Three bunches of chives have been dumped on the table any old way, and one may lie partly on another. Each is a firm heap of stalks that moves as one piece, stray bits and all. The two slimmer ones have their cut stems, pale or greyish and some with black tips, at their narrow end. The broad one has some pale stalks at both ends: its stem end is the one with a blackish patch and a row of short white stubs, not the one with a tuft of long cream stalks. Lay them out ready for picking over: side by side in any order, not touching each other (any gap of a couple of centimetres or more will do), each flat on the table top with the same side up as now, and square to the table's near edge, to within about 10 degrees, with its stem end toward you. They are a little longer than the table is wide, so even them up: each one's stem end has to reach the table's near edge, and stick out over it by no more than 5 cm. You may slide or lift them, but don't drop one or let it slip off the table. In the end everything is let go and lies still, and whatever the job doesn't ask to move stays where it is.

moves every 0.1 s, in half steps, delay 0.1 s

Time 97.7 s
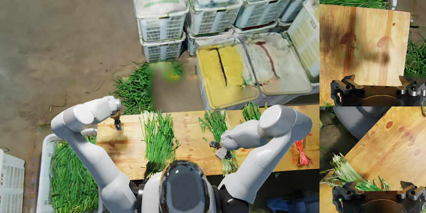C566 R582815307499600501425498566101e596652299 L426814358498600500487500599100e413664307

R575502503502484498500
R575502501502482498500
R575502501500482500500e526502481
R577502501500484500500e528504481
R577502503502484500500
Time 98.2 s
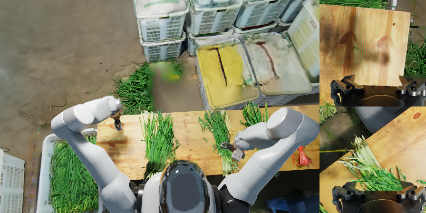C566 R600816307499600501415499553101e601651295 L426814358498600500487500599100e413664307

R575502501500482500500
R577502501500484500500
R579502503502484500500
R579502501500482500500
R577500501500482500500
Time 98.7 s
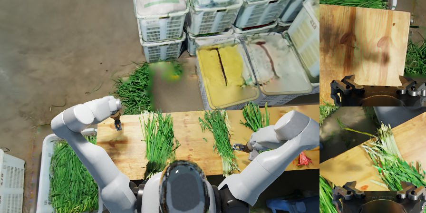C566 R619816307498600501407498538101e606653292 L426814358498600500487500599100e413664307

R579502503500482498500
R578502497500484498500
R576502499500484500500
R578502497500482500500
R580504499500482498500
